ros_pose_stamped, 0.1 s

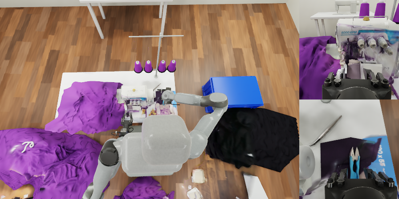R 456 -156 55, 26 -2 -96, -11 -99 0, 43. L 298 183 147, 90 -5 -43, -5 -100 0, 49. Camera 11 18 1403, 31 -2 -95, -3 -100 1
right_pose: {position: {x: 0.4555, y: -0.1555, z: 0.0554}, orientation: {x: 0.990, y: -0.053, z: 0.134, w: 0.005}}
right_gripper: {position: 0.0429}
left_pose: {position: {x: 0.2981, y: 0.1834, z: 0.1475}, orientation: {x: 0.845, y: -0.024, z: 0.534, w: 0.013}}
left_gripper: {position: 0.0489}

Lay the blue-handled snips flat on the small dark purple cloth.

right_pose: {position: {x: 0.4592, y: -0.1557, z: 0.0382}, orientation: {x: 0.990, y: -0.057, z: 0.131, w: 0.007}}
right_gripper: {position: 0.0440}
left_pose: {position: {x: 0.2981, y: 0.1833, z: 0.1474}, orientation: {x: 0.845, y: -0.024, z: 0.535, w: 0.013}}
left_gripper: {position: 0.0497}
